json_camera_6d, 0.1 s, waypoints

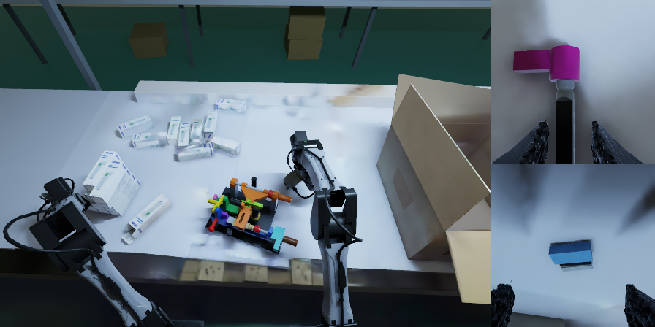R 259 64 978, 40 42 81, -41 -71 57, 76. L -659 183 955, -55 25 80, 47 -70 54, 32. Camera 872, -1 -62 -78
{"right": {"position": [0.259, 0.064, 0.978], "rotation": [-0.818, 0.564, 0.111, -0.412, -0.710, 0.571], "gripper": 0.076}, "left": {"position": [-0.659, 0.183, 0.955], "rotation": [-0.693, -0.668, -0.271, 0.466, -0.702, 0.539], "gripper": 0.032}}

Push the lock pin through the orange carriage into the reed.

{"right": {"position": [0.260, 0.064, 0.977], "rotation": [-0.816, 0.568, 0.106, -0.415, -0.703, 0.578], "gripper": 0.076}, "left": {"position": [-0.658, 0.184, 0.955], "rotation": [-0.695, -0.666, -0.271, 0.462, -0.703, 0.540], "gripper": 0.022}}
